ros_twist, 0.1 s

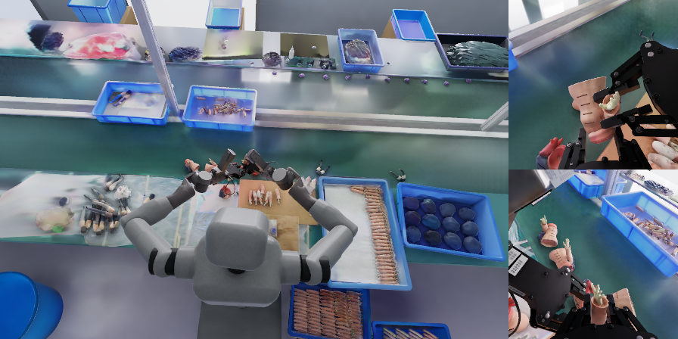R 540 11 139, 56 68 -48, 81 -56 16, 20. L 534 25 86, 55 -67 -49, -74 -67 8, 37. Camera -167 -36 1328, 49 0 -87, 5 -100 2

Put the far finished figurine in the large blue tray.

right_twist: {linear: {x: -0.023, y: -0.010, z: 0.003}, angular: {x: 0.00, y: 0.00, z: 0.00}}
right_gripper: {position: 0.000}
left_twist: {linear: {x: 0.000, y: 0.000, z: 0.000}, angular: {x: 0.00, y: 0.00, z: 0.00}}
left_gripper: {position: 0.000}
